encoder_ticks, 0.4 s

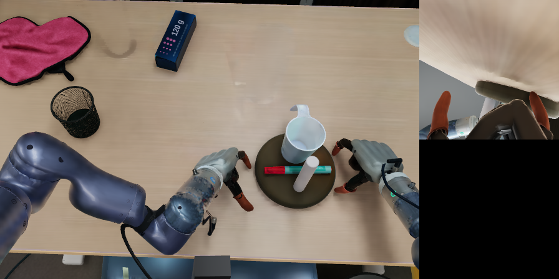R joints 26 -92 2 -69 -66 50 -2, 364 -275 14, -1 62 -79, 100 -4 -5, 81, tips -9 82 134, -14 149 144, -21 86 87, -36 86 75, -51 88 65. L joints -70 -124 -21 -76 2 61 33, 317 -75 26, -17 -85 -50, 95 -2 -30, 101, tips 34 65 135, 46 154 136, 40 78 83, 51 81 67, 66 79 55. Camera 2 -4 862, 45 2 -89, 4 -100 0
2343,997,2067,1267,1300,2622,2029,81,-9,82,134,-14,149,144,-21,86,87,-36,86,75,-51,88,65,1253,641,1806,1182,2073,2739,2425,101,34,65,135,46,154,136,40,78,83,51,81,67,66,79,55

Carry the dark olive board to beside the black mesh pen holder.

2346,994,2069,1257,1313,2622,2011,80,-9,82,134,-14,149,144,-21,86,87,-36,86,75,-51,88,65,1239,638,1798,1181,2058,2746,2433,99,34,65,135,46,154,136,40,78,83,51,81,67,66,79,55
